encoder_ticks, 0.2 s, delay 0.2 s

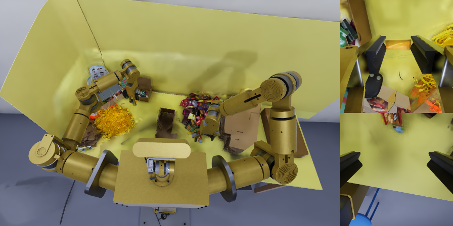R joints 42 92 117 112 145 -30 -119, 239 -229 126, -5 0 -100, 12 -99 -1, 90. L joints 1 81 -2 -47 -87 92 52, 541 226 71, 0 1 -100, -96 27 0, 36. Camera -174 -20 1198, 49 0 -87, 2 -100 1
2530,3098,3375,3327,3698,1702,694,90,2056,2968,2030,1509,1055,3094,2643,36

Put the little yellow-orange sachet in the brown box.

2530,3097,3371,3326,3698,1706,695,91,2051,2966,2027,1509,1052,3097,2643,29
